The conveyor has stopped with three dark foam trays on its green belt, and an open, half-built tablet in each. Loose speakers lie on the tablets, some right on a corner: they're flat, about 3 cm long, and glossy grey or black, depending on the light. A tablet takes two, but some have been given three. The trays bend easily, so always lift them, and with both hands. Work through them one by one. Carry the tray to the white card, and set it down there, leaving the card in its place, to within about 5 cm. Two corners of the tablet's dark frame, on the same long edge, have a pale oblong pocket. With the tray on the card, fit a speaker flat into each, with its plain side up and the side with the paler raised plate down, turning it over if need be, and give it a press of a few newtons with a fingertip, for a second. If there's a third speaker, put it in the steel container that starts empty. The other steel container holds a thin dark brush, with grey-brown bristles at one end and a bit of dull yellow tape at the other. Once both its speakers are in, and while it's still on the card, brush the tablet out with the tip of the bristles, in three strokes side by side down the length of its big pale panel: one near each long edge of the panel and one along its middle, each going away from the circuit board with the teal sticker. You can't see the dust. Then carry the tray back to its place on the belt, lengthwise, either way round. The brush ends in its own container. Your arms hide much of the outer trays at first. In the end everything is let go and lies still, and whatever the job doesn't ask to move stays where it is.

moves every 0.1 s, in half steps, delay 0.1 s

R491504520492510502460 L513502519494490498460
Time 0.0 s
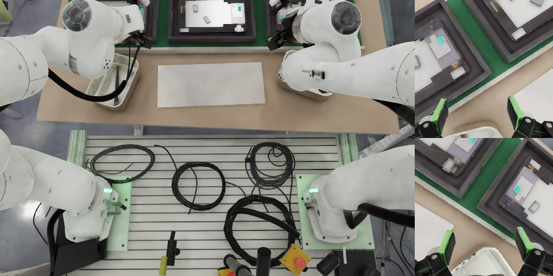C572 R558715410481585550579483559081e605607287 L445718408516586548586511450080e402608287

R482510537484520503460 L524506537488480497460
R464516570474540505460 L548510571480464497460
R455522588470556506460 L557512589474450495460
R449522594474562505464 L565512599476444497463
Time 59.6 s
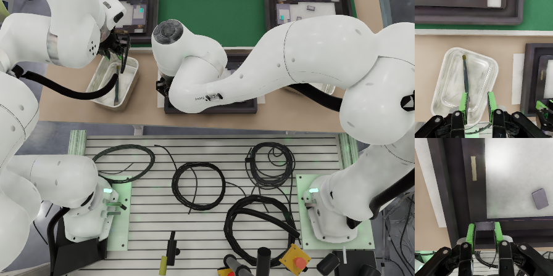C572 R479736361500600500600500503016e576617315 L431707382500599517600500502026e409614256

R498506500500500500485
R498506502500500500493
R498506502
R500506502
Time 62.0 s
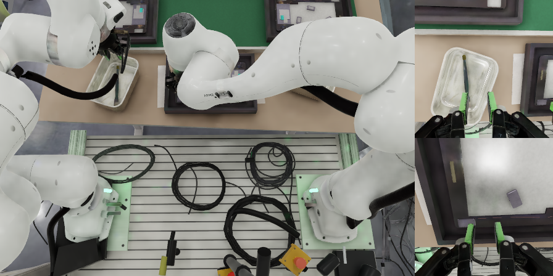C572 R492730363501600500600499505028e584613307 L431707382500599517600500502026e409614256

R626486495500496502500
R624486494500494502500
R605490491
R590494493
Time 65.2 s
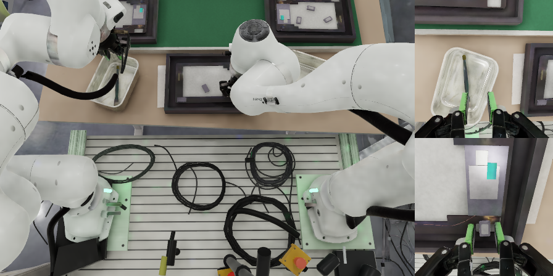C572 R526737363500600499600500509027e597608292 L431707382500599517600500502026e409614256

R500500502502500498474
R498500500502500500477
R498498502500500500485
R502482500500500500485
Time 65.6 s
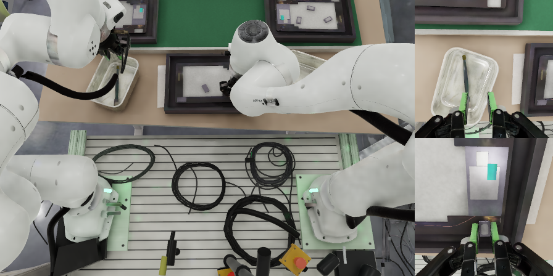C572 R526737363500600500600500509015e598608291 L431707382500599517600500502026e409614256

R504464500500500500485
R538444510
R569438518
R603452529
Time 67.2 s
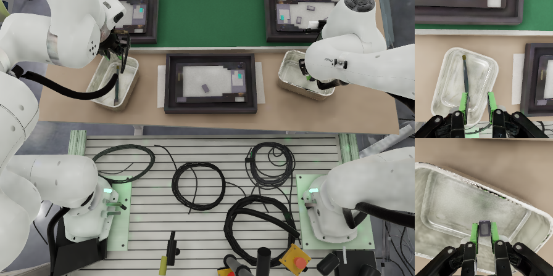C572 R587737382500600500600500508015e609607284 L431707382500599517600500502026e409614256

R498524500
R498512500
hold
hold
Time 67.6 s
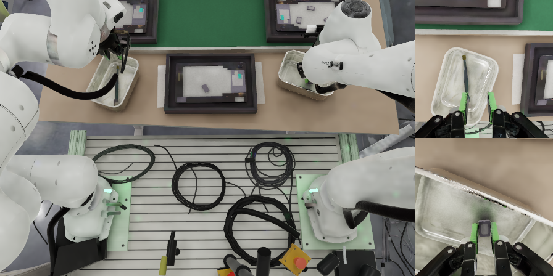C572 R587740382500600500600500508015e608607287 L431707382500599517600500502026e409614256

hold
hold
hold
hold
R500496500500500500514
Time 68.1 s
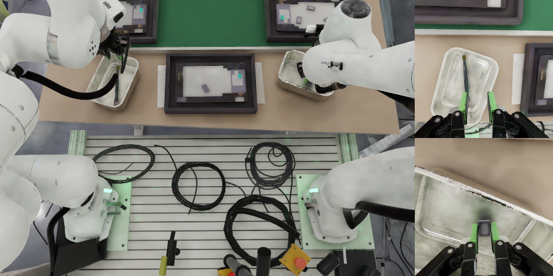C572 R587740382500600500600500509015e608607286 L431707382500599517600500502026e409614256

R502492500500500500511
R506450500500500500511
R512412501
R496402500496506500500
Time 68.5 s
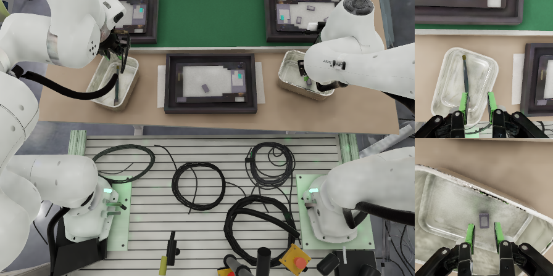C572 R588730382500600501600500509026e609607283 L431707382500599517600500502026e409614256

R474424501494512500500
R421474508490526497500
R389498508488538497500
R374516505490544497500
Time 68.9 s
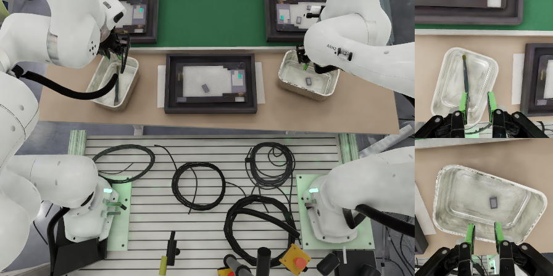C572 R574721382500600495600499490026e608608280 L431707382500599517600500502026e409614256

R378512506492546498500
R382508496496546496500
R376510492496546496500
R378512490500548496500
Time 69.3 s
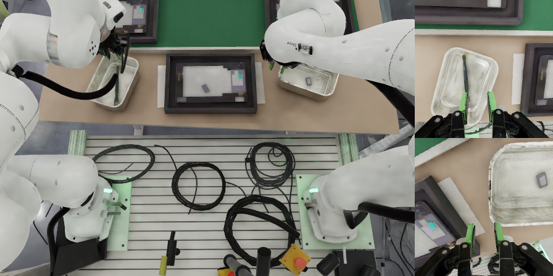C572 R549724381500600491590496457026e601607291 L431707382500599517600500502026e409614256

R378512488502550496500
R379512482506550496500
R381512480506550496500
R385512478510552497500
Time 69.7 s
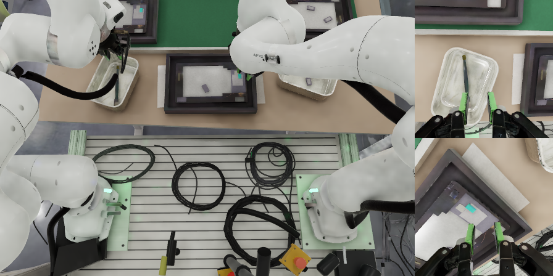C572 R524726377500600494568496427026e594609299 L431707382500599517600500502026e409614256

R385514476510554497500
R399516479508534498500
R415518486504514500500
R444516501
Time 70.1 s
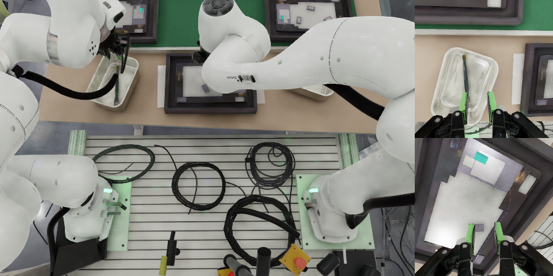C572 R503729372500600499547500412026e588611305 L431707382500599517600500502026e409614256

R458512500
R482504501
R494500502
hold
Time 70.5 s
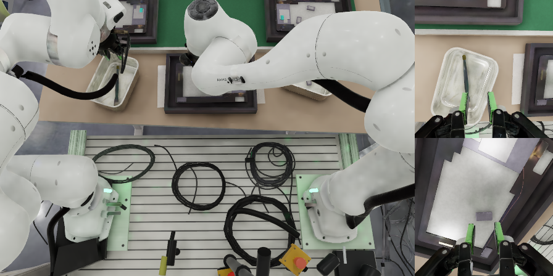C572 R498730372500600500546500411026e585612309 L431707382500599517600500502026e409614256

hold
R502514502500500498513
R502522502500500498513
R500528502500500500511
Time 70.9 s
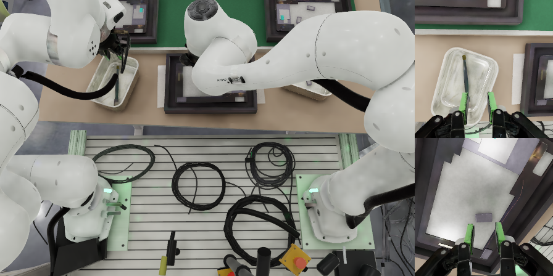C572 R499732372501600500546499411037e585613310 L431707382500599517600500502026e409614256

R498520504
R500516502
R500516502
R500518502
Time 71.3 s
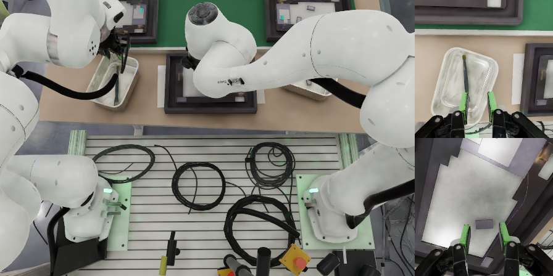C572 R499735372500600500546499411040e584613312 L431707382500599517600500502026e409614256

R500518502
R498510500
R498504500
hold
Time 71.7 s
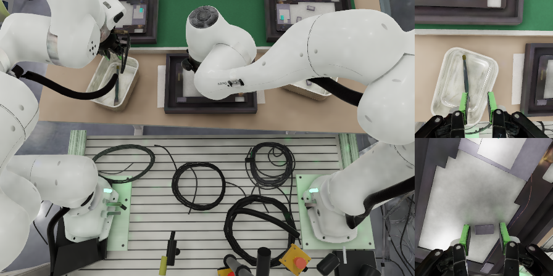C572 R499737372500600500546499411040e584614313 L431707382500599517600500502026e409614256

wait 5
R500502500
R500504500
hold
hold
hold
hold
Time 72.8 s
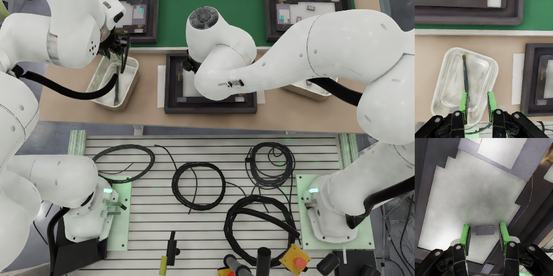C572 R499738372500600500546500411040e584614313 L431707382500599517600500502026e409614256

R498500500500500500461
R498500500500500500461
R498498500500500500464
R500496502500500500472
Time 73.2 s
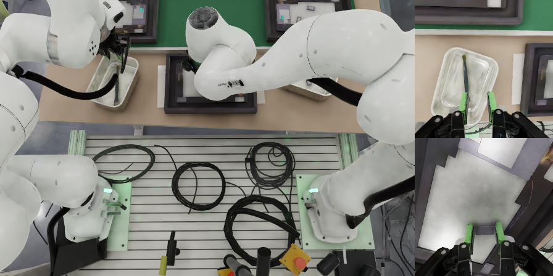C572 R499738372500600500546500411028e584614312 L431707382500599517600500502026e409614256

R504476498500500500473
R508458496500500500473
R539456482502462498490
R564472469502426498490
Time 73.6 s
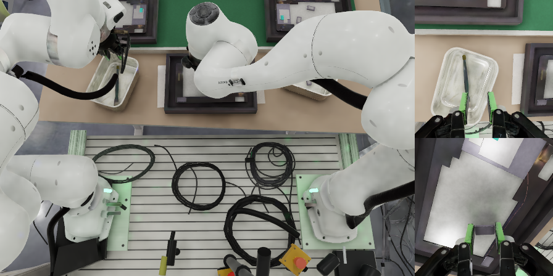C572 R501731372501600501556501417028e587612307 L431707382500599517600500502026e409614256

R582492464502418500490
R580492468500418502490
R578494472498418500490
R575492476496416500490
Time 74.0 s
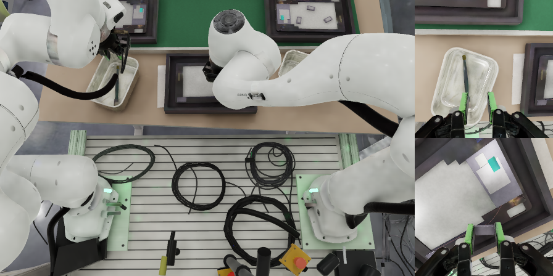C572 R517730365501600502594500466028e594608294 L431707382500599517600500502026e409614256

R559500481496434502490
R545506484496452502490
R522516493498476500490
R506520496
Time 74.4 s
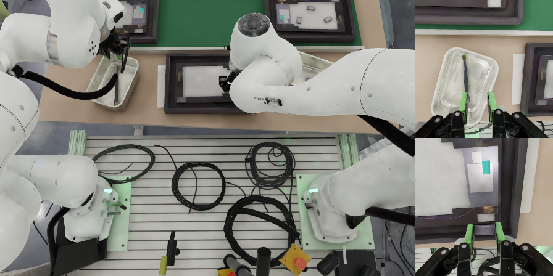C572 R527731363501600500600499503028e599607288 L431707382500599517600500502026e409614256

R498512498
R498504500
R502498500
hold
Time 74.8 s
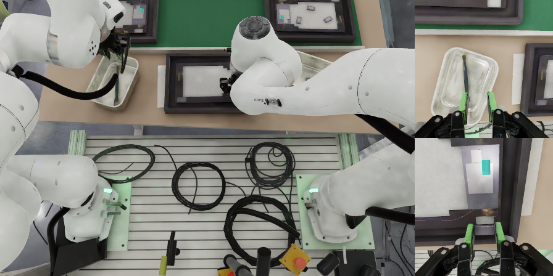C572 R527732362500600500600500503028e598607289 L431707382500599517600500502026e409614256

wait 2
R502508500
R500516502
R498520506
R498518506
R498514504
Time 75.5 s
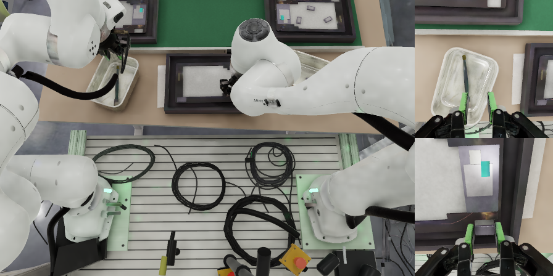C572 R527735363501600500600499503028e598608290 L431707382500599517600500502026e409614256

R498510502
R498510500
R498508500
R498506500
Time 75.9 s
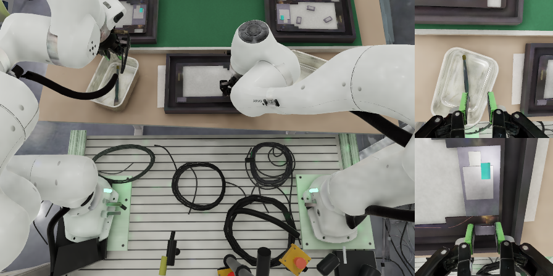C572 R527737363501600500600499503028e597608292 L431707382500599517600500502026e409614256

R498506500
R500504500
hold
hold
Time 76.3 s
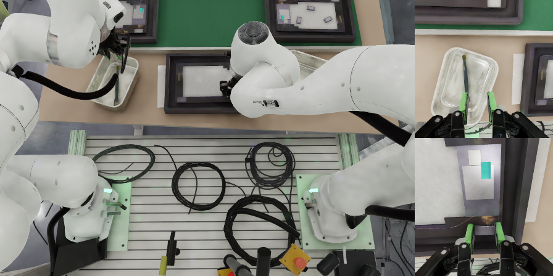C572 R527737363501600500600499503028e597608292 L431707382500599517600500502026e409614256

hold
R498500500500498500514
R498500500500498500508
R500494500498500500508
R500486502
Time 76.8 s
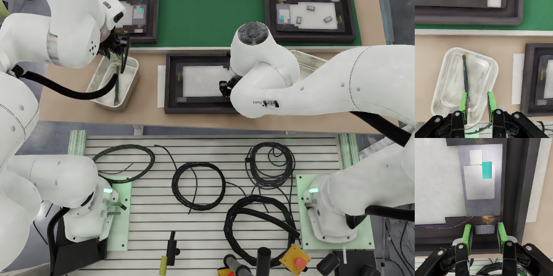C572 R527737363501600500600499503036e597608292 L431707382500599517600500502026e409614256

R500488500
R500492498
R500500496
hold
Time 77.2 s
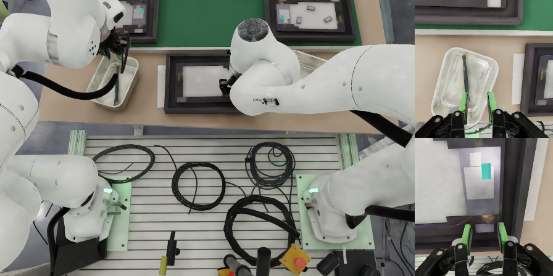C572 R527736363501600500600499503036e597608291 L431707382500599517600500502026e409614256

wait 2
R500500498500500502465
R500500498500500502465
R500500498500500500468
R500502498500500500476
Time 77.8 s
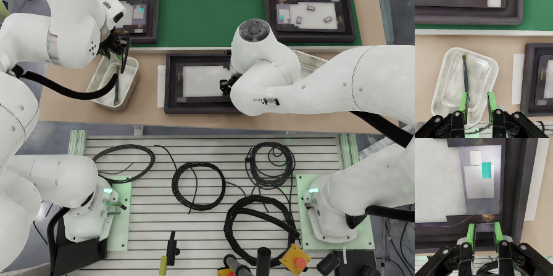C572 R527736363500600500600500503016e597608291 L431707382500599517600500502026e409614256

R500504500500500500485
R502508502500500500493
R500508502
R500508502
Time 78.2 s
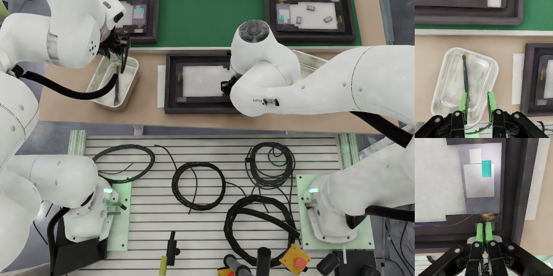C572 R527737362500600499600500503000e597608291 L431707382500599517600500502026e409614256

R500504502
R500504502
R500504502
R500504502
R500504502
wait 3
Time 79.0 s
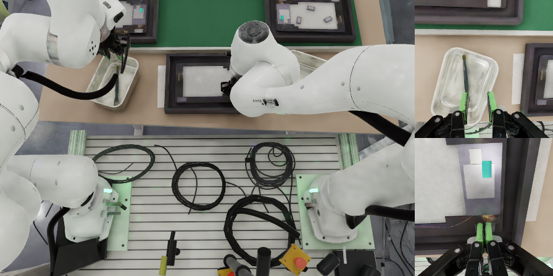C572 R527737362500600499600500503000e597608292 L431707382500599517600500502026e409614256

hold
hold
hold
hold
hold
hold
R500502502
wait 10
R502486502 L494514492494500500494
R504468502 L489528481488498499494
R540450510502500500500 L477550471478496499495
R571444514504500500500 L474558465472496499500
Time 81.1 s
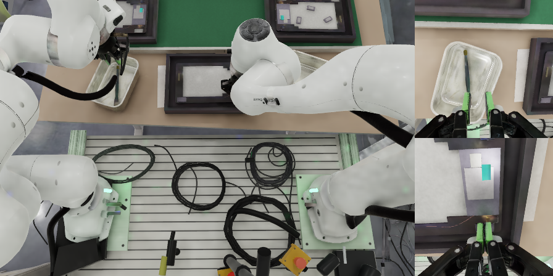C572 R529733364500600501600500503000e599608288 L429712378500600509600500503020e409613259

R605452521506500500500 L474558467472498499500
R615460522506500500500 L477548471476498499500
R621462524506500500500 L485530479484498499500
R621460526506498500500 L489520487490500499500
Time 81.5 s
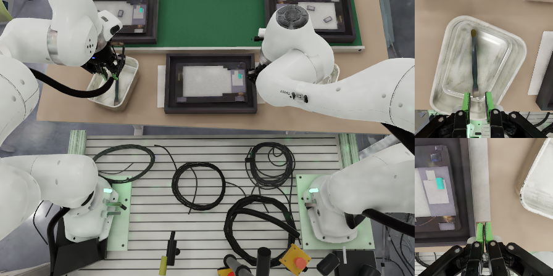C572 R552724370500600506600500502000e608609274 L424723371500600491600500505020e408610267

R617462524506498500500 L496508496
R617462526506500500500 L498502498
R619462524506500500500
R617462524506500500500
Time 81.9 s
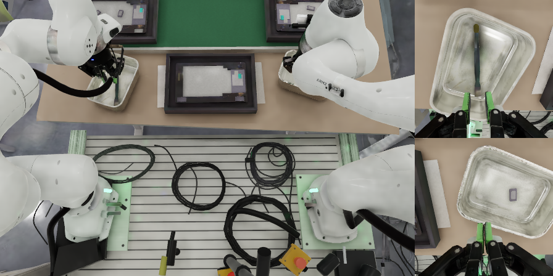C572 R577717377500599511600500502000e613612263 L423724371501599490600500505020e408610268

R615462524504500500500
R613464526504500500500
R599466523504498500500
R585470518504498500500
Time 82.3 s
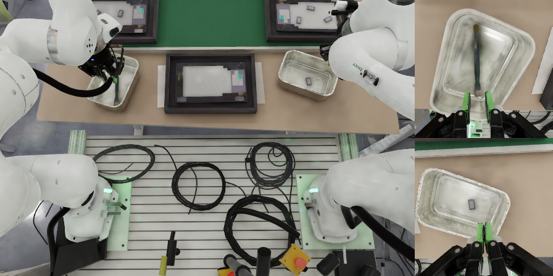C572 R600710383500599516600500502000e614614258 L423724371500599490600500505020e408610268

R554480509
R538484504502500500500
R514492499
R504496498
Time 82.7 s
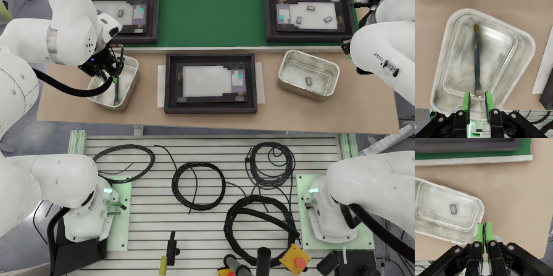C572 R609707385500598518600499501000e614614257 L423724371500599490600500505020e408610268

R496498496
R496498496
R496498496
R496498496
R498498498
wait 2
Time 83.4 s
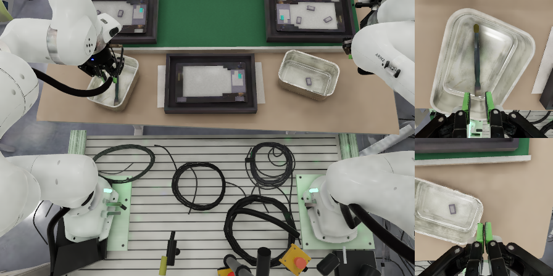C572 R609707385500598518600500502000e614614257 L423724371500599490600500505020e408609272

hold
L500530498484498499500
L500552498472498499500
L500548506476500499500
L499534510490500499500
L500524498
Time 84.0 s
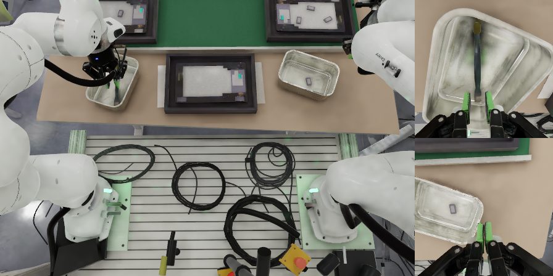C572 R609707385500598518600500502000e614614257 L423733371501597475600500505020e407608284

L500532496
L502532504
L502522502
L502518502
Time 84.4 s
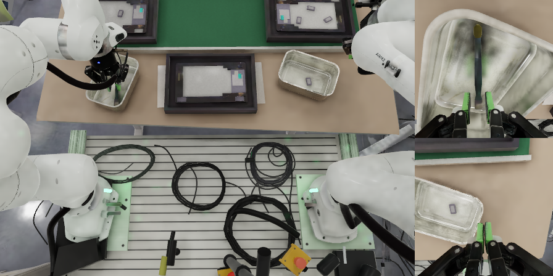C572 R609707385500598518600500502000e614614257 L423738370501597475600500505020e407608288

L502518500498500500500
L502518502
L500518504
L500514504
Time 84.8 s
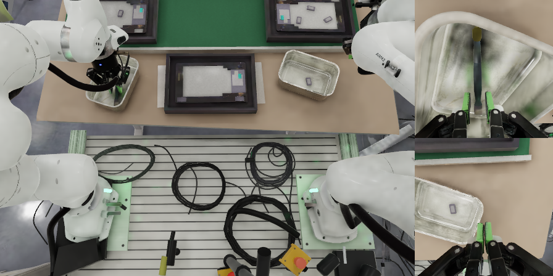C572 R609707385500598518600500502000e614614257 L423741370502597474600500505020e407608290

L500510502
L500504502
hold
hold
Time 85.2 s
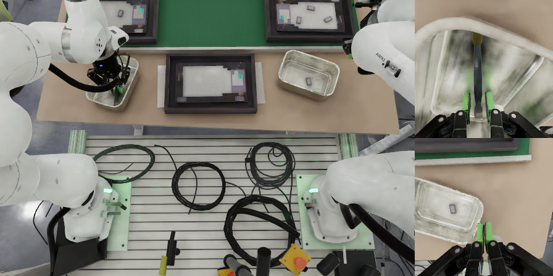C572 R609707385500598518600500502000e614614257 L423742370502597474600500505020e407608291

L500502500500500500479
L500502500500500500479
L500500500500500500481
L500498500500500500491
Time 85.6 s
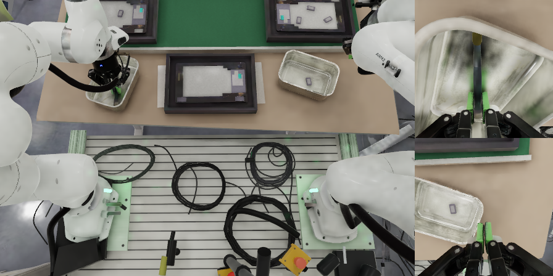C572 R609707385500598518600500502000e614614257 L423742370501597474600500505008e407608290

L500466500500500500492
L500434500500500500492
L518402499502494506492
L536398496503488510492
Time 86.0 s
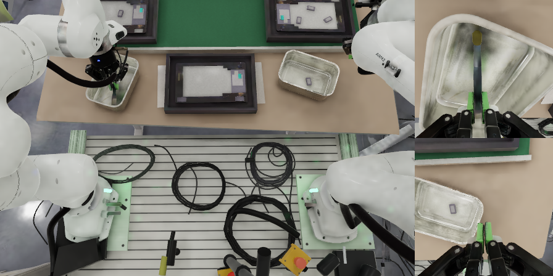C572 R609707385500598518600500502000e614614257 L424730371500597475600501507008e408608284

L582426498511474523492
L610452500518460531492
L630472499522458535492
L626468502524456533492
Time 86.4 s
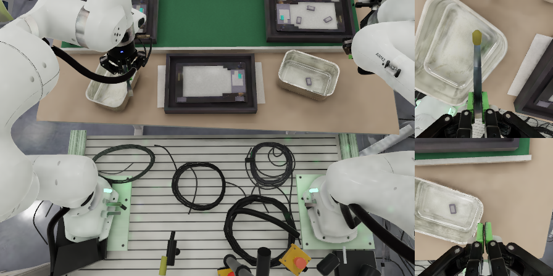C572 R609707385500598518600500502000e614614257 L445719370486598486593518533008e411609278

L622466506526456531492
L626470504528456532492
L618490504529460528492
L574500506519474517492
